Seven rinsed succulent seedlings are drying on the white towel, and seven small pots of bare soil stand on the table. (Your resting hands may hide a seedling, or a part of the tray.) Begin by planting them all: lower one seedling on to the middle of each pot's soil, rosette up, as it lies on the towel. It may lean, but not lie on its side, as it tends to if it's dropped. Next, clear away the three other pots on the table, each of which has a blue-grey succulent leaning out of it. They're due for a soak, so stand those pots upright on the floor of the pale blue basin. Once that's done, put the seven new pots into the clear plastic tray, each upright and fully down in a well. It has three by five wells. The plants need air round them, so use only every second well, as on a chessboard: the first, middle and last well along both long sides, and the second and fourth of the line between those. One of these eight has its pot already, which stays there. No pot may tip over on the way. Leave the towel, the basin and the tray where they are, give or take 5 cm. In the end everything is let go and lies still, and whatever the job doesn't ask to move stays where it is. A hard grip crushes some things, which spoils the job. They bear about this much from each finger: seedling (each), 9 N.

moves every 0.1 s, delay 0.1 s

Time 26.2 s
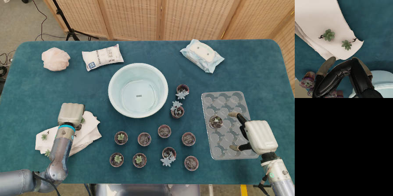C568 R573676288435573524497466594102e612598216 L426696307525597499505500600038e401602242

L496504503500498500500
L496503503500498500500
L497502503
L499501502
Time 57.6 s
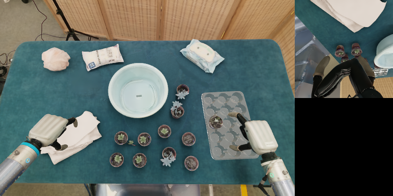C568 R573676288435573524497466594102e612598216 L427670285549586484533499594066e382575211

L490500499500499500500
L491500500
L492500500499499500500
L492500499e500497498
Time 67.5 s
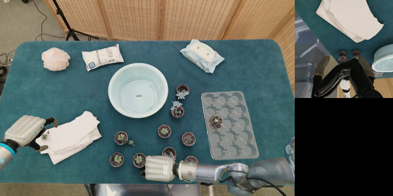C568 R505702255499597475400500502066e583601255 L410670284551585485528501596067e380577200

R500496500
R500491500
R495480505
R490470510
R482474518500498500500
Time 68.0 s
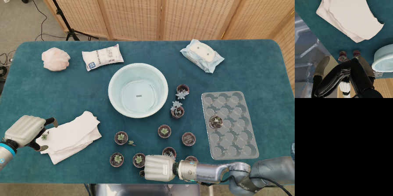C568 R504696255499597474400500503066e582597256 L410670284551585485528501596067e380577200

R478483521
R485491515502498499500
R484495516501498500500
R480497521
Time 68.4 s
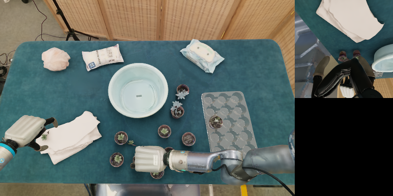C568 R497690262500596473400500501066e576590260 L410670284551585485528501596067e380577200

R473496524502497500500
R472498523502496500500
R474500523502496500500
R474501522501496500500
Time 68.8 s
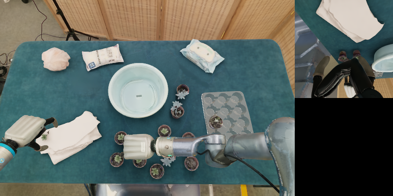C568 R486688272500596473400500498066e565589263 L410670284551585485528501596067e380577200

R475503521501497500500
R477503520502497500500
R486502512501497499500
R489505509
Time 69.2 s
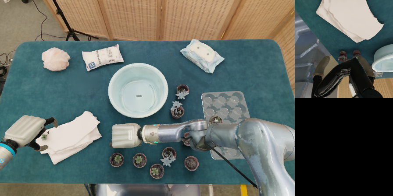C568 R477689280501596473400500496066e554590265 L410670284551585485528501596067e380577200

R490508509
R491508508
R492506506
R493505504
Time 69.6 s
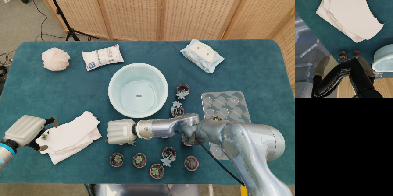C568 R472691285502596473400500495066e548593265 L410670284551585485528501596067e380577200

R495504504
R496504504
R496504504
R495504503
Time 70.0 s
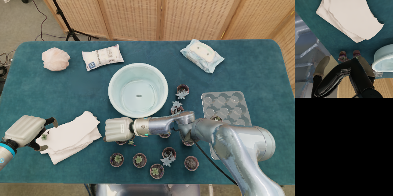C568 R470693286502596473400500495066e546595265 L410670284551585485528501596067e380577200

R496503502
R498502500
hold
hold
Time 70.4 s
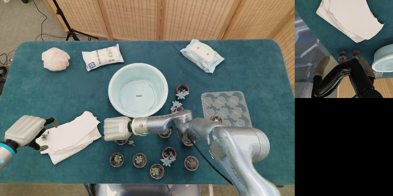C568 R469693287502596474400500494066e544597265 L410670284551585485528501596067e380577200

hold
R501508500501499500500
R501515501
R502520500
R502521500
R501516499
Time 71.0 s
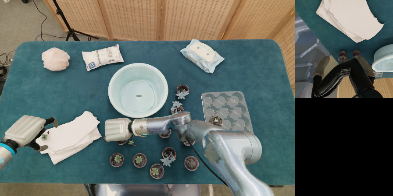C568 R469700288502597475400500494066e543603264 L410670284551585485528501596067e380577200

R501510499
R501504500500500500468
R502502500500500500468
R501501500500500500489
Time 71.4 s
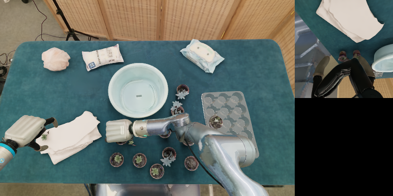C568 R469702287502597475400500493053e542606263 L410670284551585485528501596067e380577200

R501500500500500500494
R501500500500500500494
R501501500500500500494
R500491499500500500504
R498481498
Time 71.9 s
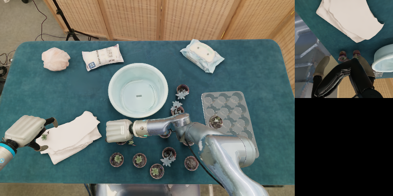C568 R470702287502597474400500493051e542605263 L410670284551585485528501596067e380577200

R485478494
R475481489
R470489484
R470494485
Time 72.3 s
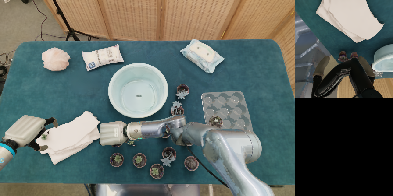C568 R464696284502597475400501493051e541599264 L410670284551585485528501596067e380577200

R482498490
R485501490
R483503492
R481502489
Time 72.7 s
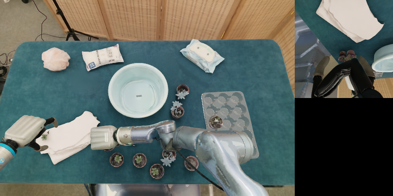C568 R456696279503597475400501493051e537599264 L410670284551585485528501596067e380577200

R488501494
R493504497
R495507499
R495507498
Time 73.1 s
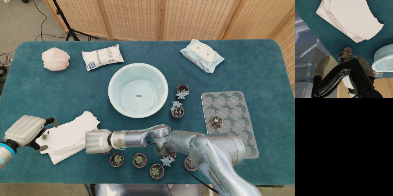C568 R452698277502597475400500493051e535602263 L410670284551585485528501596067e380577200

R496506498
R497506498
R497506498
R497506498
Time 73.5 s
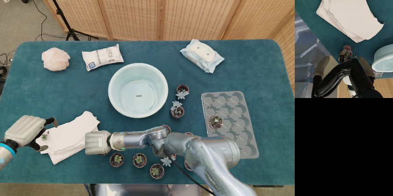C568 R451701276502597475400500493051e533604262 L410670284551585485528501596067e380577200

R497504499
R498502499
hold
hold
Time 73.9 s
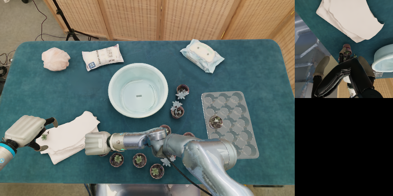C568 R450702276502597474400500494052e533606261 L410670284551585485528501596067e380577200

hold
hold
R499499500500500500529
R499499500500500500529
R500500500500500500514
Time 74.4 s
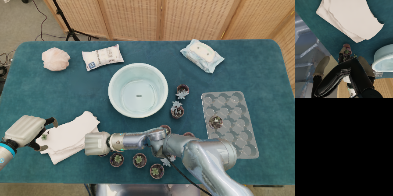C568 R450702276502597475400500493060e532606261 L410670284551585485528501596067e380577200

R500500500500500500505
hold
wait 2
R501489501
R502479501
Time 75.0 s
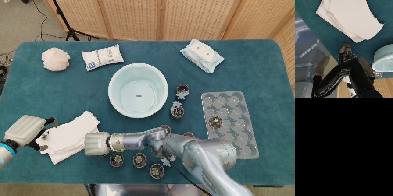C568 R450702276502597475400500493066e533605261 L410670284551585485528501596067e380577200

R512475505498502501500
R523477508496504501500
R532488511494508500467
R535497511491511500467
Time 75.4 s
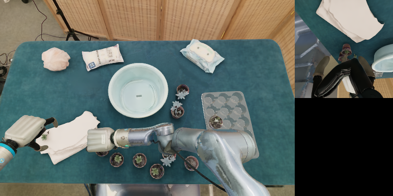C568 R458692278499595470400499498054e541597264 L410670284551585485528501596067e380577200

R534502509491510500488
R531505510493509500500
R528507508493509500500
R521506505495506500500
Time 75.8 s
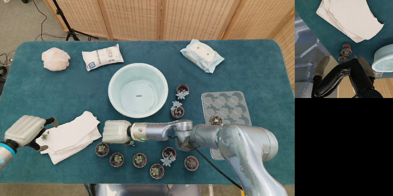C568 R469693282495591460401499511037e548596265 L410670284551585485528501596067e380577200

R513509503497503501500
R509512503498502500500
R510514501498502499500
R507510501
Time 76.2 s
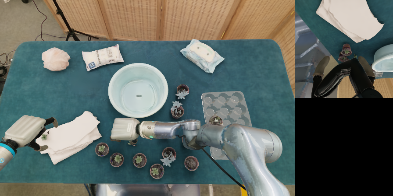C568 R475697283492589456401500517037e551599265 L410670284551585485528501596067e380577200

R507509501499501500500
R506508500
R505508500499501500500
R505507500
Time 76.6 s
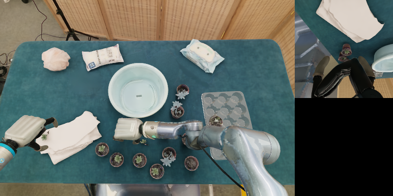C568 R477700284492589455402500518037e551601264 L410670284551585485528501596067e380577200

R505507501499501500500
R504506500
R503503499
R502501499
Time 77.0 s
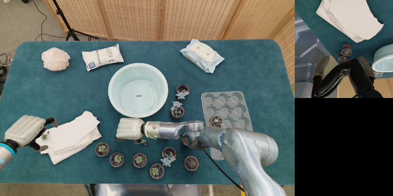C568 R478702284491589454402500519037e552603264 L410670284551585485528501596067e380577200

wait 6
R510501501500504500500
R519501502500507500500
R518501503500508500500
R513499502500507500500
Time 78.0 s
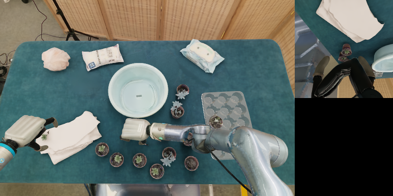C568 R484703284489589456403500524037e557603264 L410670284551585485528501596067e380577200

R510499501499506500500
R509499502500505500500
R508499502500504501500
R507499501499503501500
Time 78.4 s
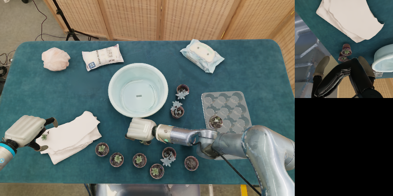C568 R488703285486589457405500531037e563603263 L410670284551585485528501596067e380577200

R506499502500503500500
R506500501500503500500
R506500501500504500500
R504499502
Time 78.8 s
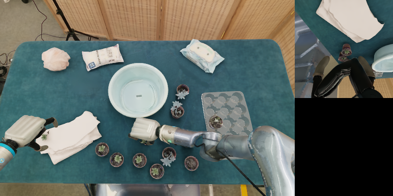C568 R491703285485589458406500534037e566603262 L410670284551585485528501596067e380577200

hold
hold
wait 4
R499507500500495500500
R499514500500490500500
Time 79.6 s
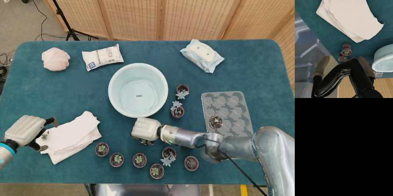C568 R492703286484589457407500536037e567604262 L410670284551585485528501596067e380577200

R501519498502491499500
R500519497501495500500
R499514497
R501510499
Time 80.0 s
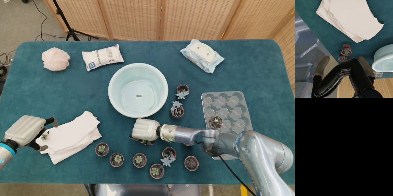C568 R492710285487589456404500528037e562609262 L410670284551585485528501596067e380577200

R500505499501500500482
R501503499501500499482
hold
hold
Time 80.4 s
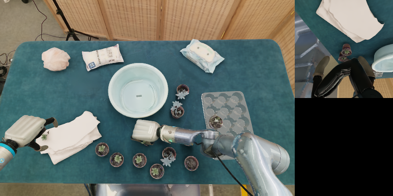C568 R492712285487589456404500528020e561610261 L410670284551585485528501596067e380577200

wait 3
R500496500
R500493500
R499491501502499500500
R499490501505498500500
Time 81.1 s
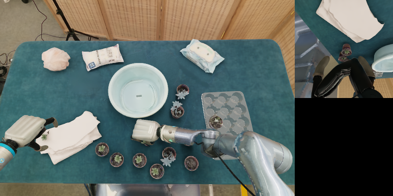C568 R492710285488590457404500527020e562609261 L410670284551585485528501596067e380577200

R500492500510496500500
R501495499513496499500
R498497499513496499500
R495496501512496500500
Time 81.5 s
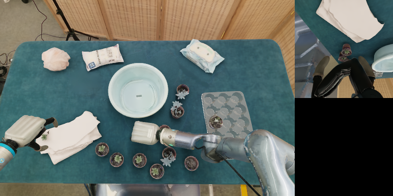C568 R491707286492596473402497520020e566608261 L410670284551585485528501596067e380577200

R491496504513496500500
R487498504513495500500
R483499504513495500500
R482500506514495499500
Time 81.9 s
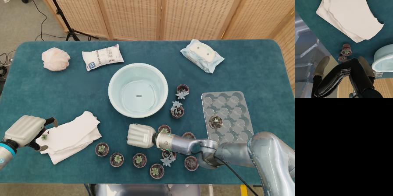C568 R487705288494600494401495511020e567611259 L410670284551585485528501596067e380577200

R480501508513496500500
R479502509513495500500
R477501509514495499500
R477500508514494499500
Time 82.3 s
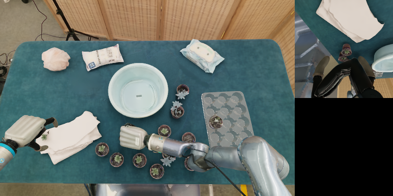C568 R479706292495599515400495502020e564617258 L410670284551585485528501596067e380577200

R486501503507497500500
R489501504508497500500
R487502505510496500500
R487502504509496500500
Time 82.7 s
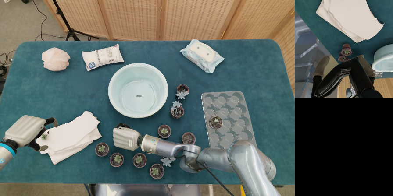C568 R473706295495595529400496496020e559621257 L410670284551585485528501596067e380577200

R489502502508496500500
R492503502508497500500
R493504500507497499500
R493503500506497499500
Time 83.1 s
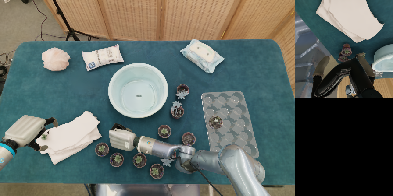C568 R469707297493591541400497491020e555625255 L410670284551585485528501596068e380577200

R495502500504498500500
R496503500508496499500
R496505500513494499500
R496504498508496499500
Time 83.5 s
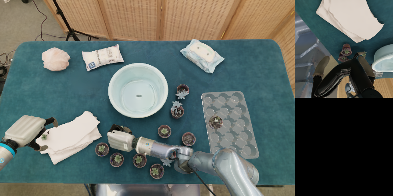C568 R467707298492586550401499487020e553627253 L410670284551585485528501596068e380577200

R498503497
hold
hold
hold
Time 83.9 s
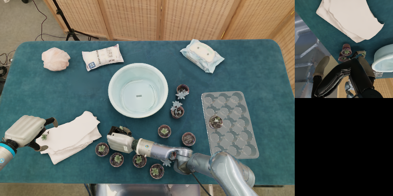C568 R467708298492584554401500485020e551630252 L410670284551585485528501596068e380577200

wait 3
R500504499
R500509500
R500506500500500500528
R499501499501500500528
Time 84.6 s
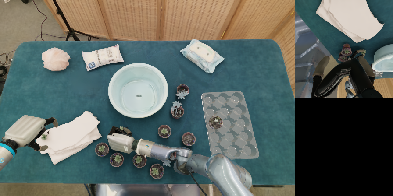C568 R467710298492584554401500485024e550631251 L410670284551585485528501596068e380577200

R499495499499500501513
R499492499497501501500
R501488503493505500500
R501486503489508500500
